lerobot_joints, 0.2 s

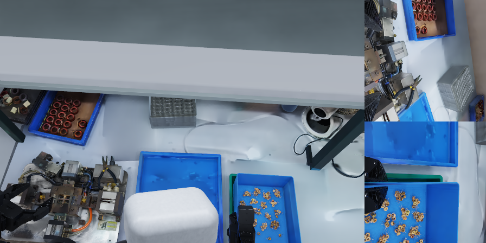R joints 45 -32 3 -151 -47 47 -43, 265 -221 113, 65 -3 -76, 2 -100 6, 6. L joints 32 8 59 -139 0 45 -77, 269 442 243, 74 -32 -59, -39 -92 1, 92. Camera -5 -30 1265, 49 3 -87, 7 -100 1
{"right_j1.pos": 44.9, "right_j2.pos": -32.3, "right_j3.pos": 3.3, "right_j4.pos": -151.1, "right_j5.pos": -46.5, "right_j6.pos": 47.0, "right_j7.pos": -42.8, "right_grip.pos": 6, "left_j1.pos": 32.5, "left_j2.pos": 8.1, "left_j3.pos": 59.3, "left_j4.pos": -139.4, "left_j5.pos": 0.4, "left_j6.pos": 44.6, "left_j7.pos": -77.2, "left_grip.pos": 100}

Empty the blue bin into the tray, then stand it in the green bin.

{"right_j1.pos": 44.6, "right_j2.pos": -30.8, "right_j3.pos": -2.8, "right_j4.pos": -158.5, "right_j5.pos": -54.8, "right_j6.pos": 54.1, "right_j7.pos": -48.0, "right_grip.pos": 0, "left_j1.pos": 32.5, "left_j2.pos": 8.1, "left_j3.pos": 59.3, "left_j4.pos": -139.4, "left_j5.pos": 0.4, "left_j6.pos": 44.6, "left_j7.pos": -77.2, "left_grip.pos": 100}
